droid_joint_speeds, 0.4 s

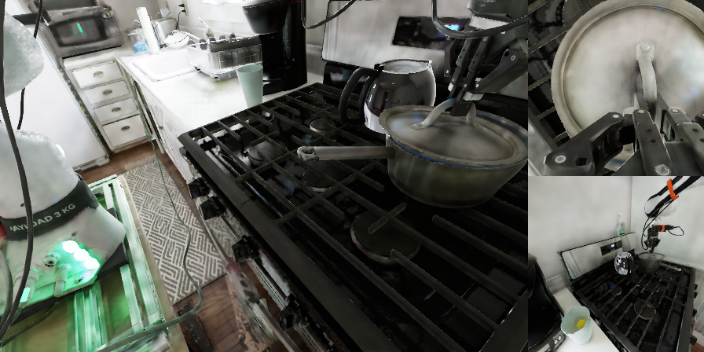R joints -35 28 7 -90 -3 110 4, 570 -313 178, -11 7 -99, 50 87 0, 12. Camera 153 -471 360, 37 70 -61, 83 -54 -12

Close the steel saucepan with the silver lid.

[0.03, -0.01, -0.04, -0.01, 0.02, 0.01, -0.02, 1.00]
